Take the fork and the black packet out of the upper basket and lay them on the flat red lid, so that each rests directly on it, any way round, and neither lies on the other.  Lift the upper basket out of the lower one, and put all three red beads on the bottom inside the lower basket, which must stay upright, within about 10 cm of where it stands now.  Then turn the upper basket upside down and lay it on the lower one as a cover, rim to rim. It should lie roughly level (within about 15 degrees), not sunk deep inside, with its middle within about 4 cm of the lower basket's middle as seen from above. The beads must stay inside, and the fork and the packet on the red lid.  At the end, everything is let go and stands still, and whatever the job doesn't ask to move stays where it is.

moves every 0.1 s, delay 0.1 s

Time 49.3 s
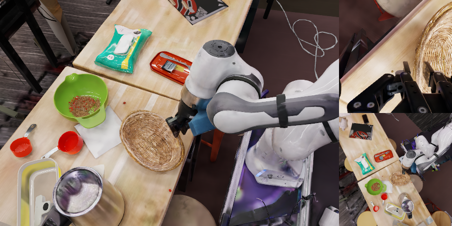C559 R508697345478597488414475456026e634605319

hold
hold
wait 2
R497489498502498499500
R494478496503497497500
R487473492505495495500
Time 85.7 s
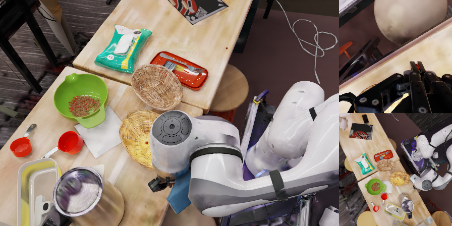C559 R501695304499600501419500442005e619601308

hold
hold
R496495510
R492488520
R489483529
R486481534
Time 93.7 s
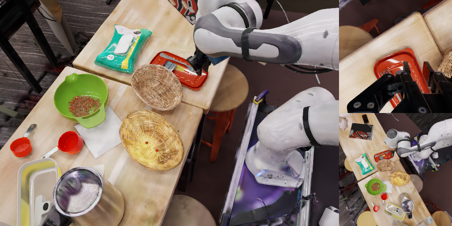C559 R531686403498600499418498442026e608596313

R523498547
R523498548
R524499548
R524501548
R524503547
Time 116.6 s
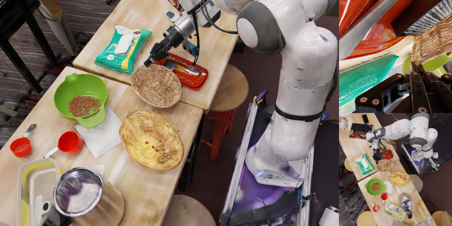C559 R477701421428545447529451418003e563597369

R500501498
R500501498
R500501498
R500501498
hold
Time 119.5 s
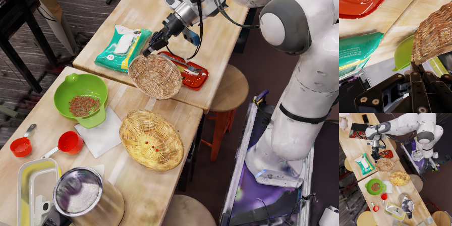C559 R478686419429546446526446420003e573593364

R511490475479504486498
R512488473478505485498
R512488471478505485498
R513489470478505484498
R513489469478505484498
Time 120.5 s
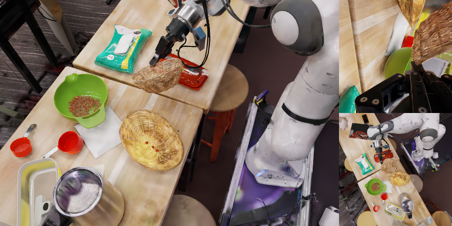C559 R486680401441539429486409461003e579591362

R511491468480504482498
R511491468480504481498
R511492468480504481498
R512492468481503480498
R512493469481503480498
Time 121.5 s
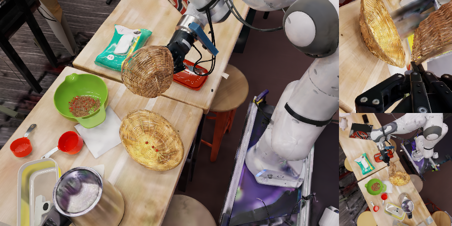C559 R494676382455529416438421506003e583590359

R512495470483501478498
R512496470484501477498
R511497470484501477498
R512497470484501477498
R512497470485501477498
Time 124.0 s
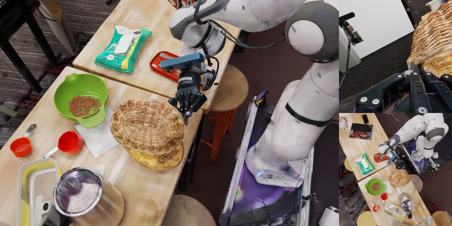C559 R511678343487504401414550513003e581590357

R500502491497499495498
R499501493498500497498
R498500494
R498500495
R498500495
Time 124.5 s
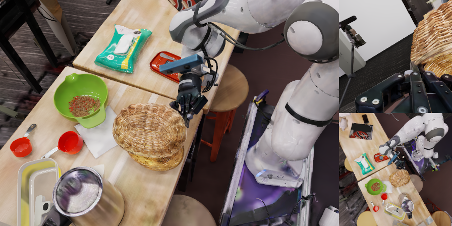C559 R512678341487503401417554512003e581590357

R497500495
R497500497
R496500498
R497500500
R497500500
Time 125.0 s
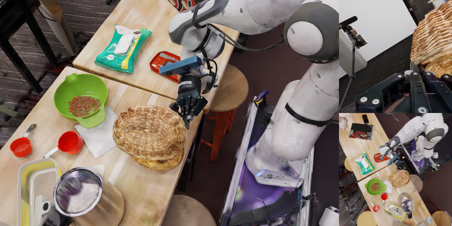C559 R512678340488502401417554511003e581590357

hold
hold
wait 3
R500511500
R500521500
R500525500
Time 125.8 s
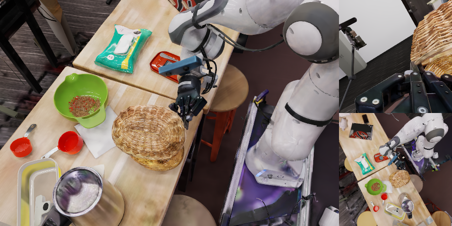C559 R512679340487502401417555512003e579590357

R500526501
R500520501
R499513501501499503498
R499507502501499503498
R499504502502499504498
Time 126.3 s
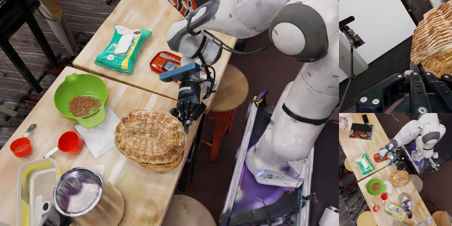C559 R512685340487501401419557511003e574591359

R499504503502499504514
R499504503502499503512
R499504502502500503510
R500504501
R501503501
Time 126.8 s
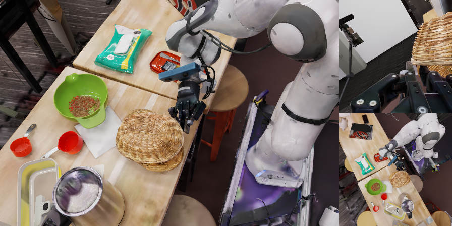C559 R511686340487502401417554512014e574592359

hold
hold
hold
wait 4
R502504500502499499500
R503509500505499499500
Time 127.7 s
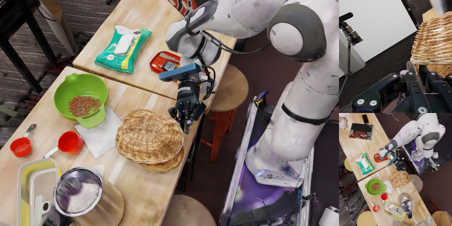C559 R511686340487502401417554512014e574592359

R504513500507500499500
R505514500508500499500
R506514500508500499500
R508513499509500499500
R511512497509501499500
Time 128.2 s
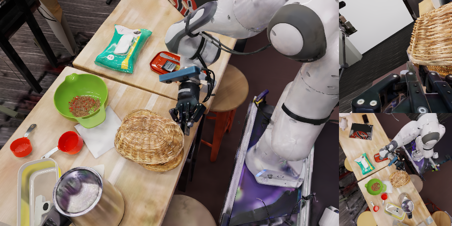C559 R512693342488512401418554516014e574591359

R513511495509501500500
R514511493509501500500
R514511492509501500500
R515508500508501500500
R516505508507501500500
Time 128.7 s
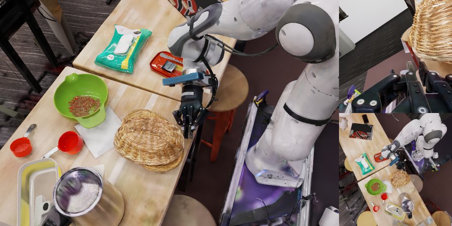C559 R516700342489524403418553522014e578590358

R516501521505502500500
R516499531503502500500
R515493536
R513488537499502501500
R510475532495501501500
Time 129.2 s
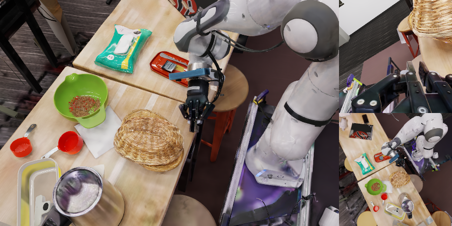C559 R522701352489530405418552526014e580590358

R508466528493501501500
R507461526492500500540
R506458526492500500540
R506457526492500499539
R506456527493500498531
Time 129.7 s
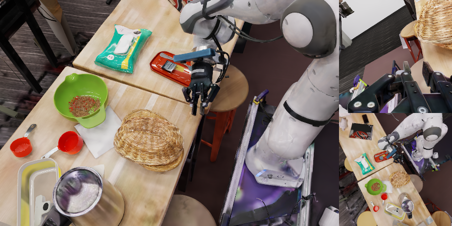C559 R524689362488524404417550523034e582590359

R504468520494501497522
R503480512496501497513
R502489505496500497500
R503493501497500497500
R502494501497500496500
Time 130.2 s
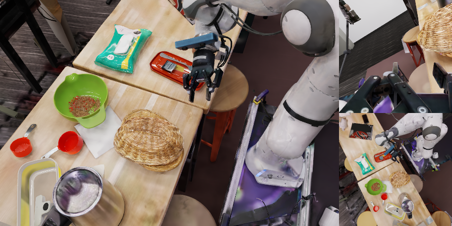C559 R524682366487521403416550522056e582590360

R502494501497500497500
R502494502497500497500
R501496502
R500498501
hold
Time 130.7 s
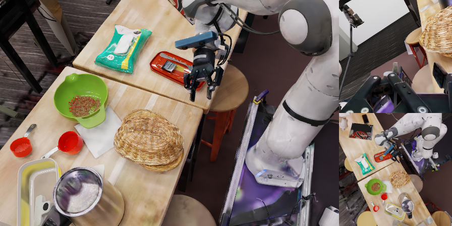C559 R525681367488519403418553520056e581590361

hold
hold
hold
hold
hold
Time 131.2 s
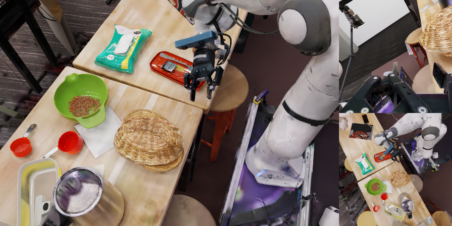C559 R525681367488519402418554520056e581591361

hold
hold
hold
hold
hold
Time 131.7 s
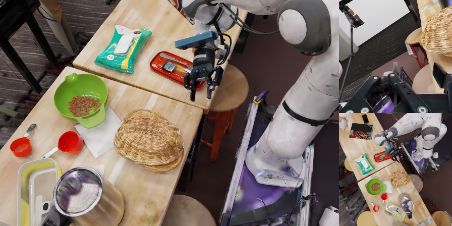C559 R525681367488519402418554520056e581591361

hold
hold
hold
hold
hold
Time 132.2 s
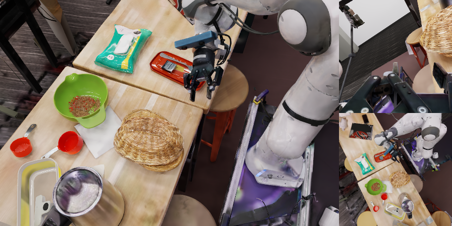C559 R525681367488519402418554520056e581591361

done
